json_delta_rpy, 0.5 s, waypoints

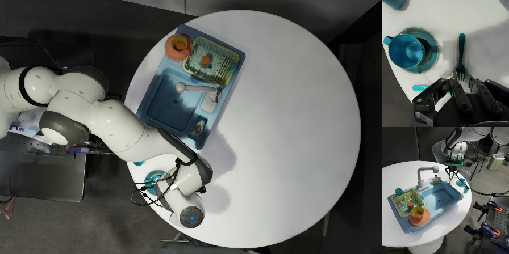R 585 -248 20, -6 16 -99, 93 36 0, 20. Camera 591 -130 1516, 0 7 -100, 100 7 0

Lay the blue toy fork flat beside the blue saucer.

{"arm": {"position": {"x": 0.4, "y": 0.0, "z": 0.3}, "grip": 0.71}}
